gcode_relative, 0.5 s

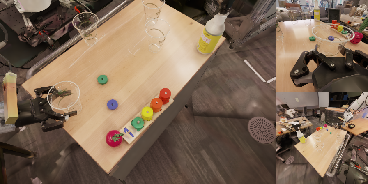R 582 -223 45, 40 87 -28, 91 -42 -1, 74. Camera 897 -267 601, -30 34 -89, 74 67 1

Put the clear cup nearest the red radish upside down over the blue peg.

G91 G1 X12.5 Y10.3 Z36.1 A-1.6 B-3.2 C1.5 S71.3
